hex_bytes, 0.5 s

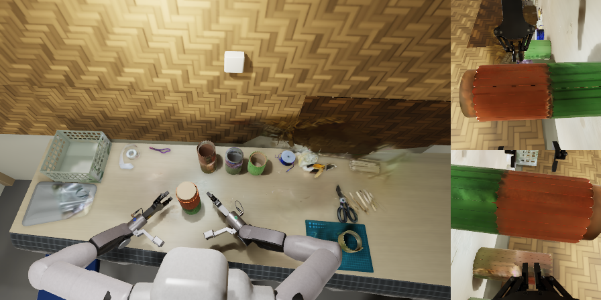R -59 1110 368, -67 7 74, -11 -99 -1, 7. L -254 1125 361, 70 0 71, 0 100 0, 70. Camera 1259, 1 88 48, 100 -2 0

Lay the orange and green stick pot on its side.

8377B37DE78C7D0888E4C8008008007FF7FE7FF008
